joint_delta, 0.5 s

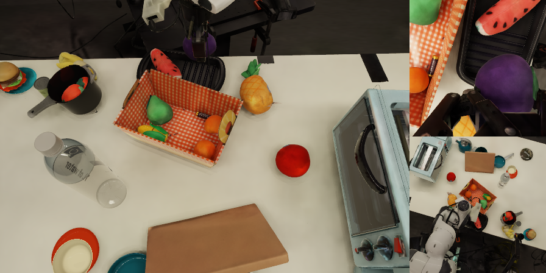R joints -6 -2 -24 -156 2 151 -98, 340 -192 134, -2 4 -100, -92 39 4, 61. Camera 806 -366 631, -42 16 -89, 38 92 -2

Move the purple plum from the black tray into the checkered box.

R504564483683541359323461
